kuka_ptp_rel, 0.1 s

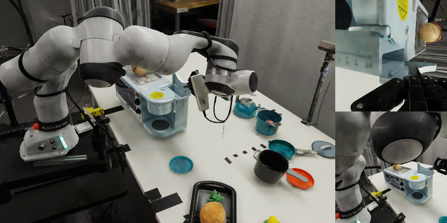R joints 112 -57 -123 -90 9 91 -30, 546 -54 251, -26 87 -42, -10 41 91, 0. Camera 54 -949 805, 34 76 -56, 91 -41 0

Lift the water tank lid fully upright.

PTP_REL {A1 0.47, A2 -0.41, A3 -0.03, A4 0.88, A5 -0.22, A6 -0.30, A7 0.13}
GRIP(0.4)
